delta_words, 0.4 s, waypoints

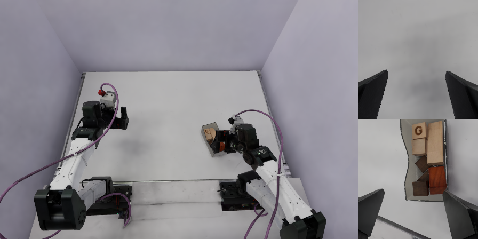R 217 840 365, -38 69 62, 93 30 23, 90. L -264 784 466, 22 57 79, 97 -8 -21, 91. Camera 952, 2 86 51, 100 -3 0

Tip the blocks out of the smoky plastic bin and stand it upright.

R right 4 down 2 away 13 tipaway 6 ccw 5 tipright 16 L right 0
